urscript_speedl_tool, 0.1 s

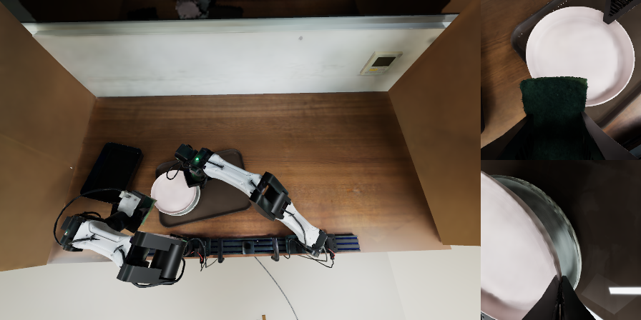R -192 847 225, -33 94 -12, 86 35 37, 3. L -355 761 111, 25 81 53, 90 1 -44, 39. Camera 913, 0 93 36, 100 0 0

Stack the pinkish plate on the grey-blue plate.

speedl(in_tool([-0.002, 0.006, 0.011, 0.00, 0.00, 0.00]), a=5) # right
rq_move(255) # right
speedl(in_tool([-0.017, -0.012, -0.017, 0.04, -0.01, -0.09]), a=5) # left
rq_move(255) # left
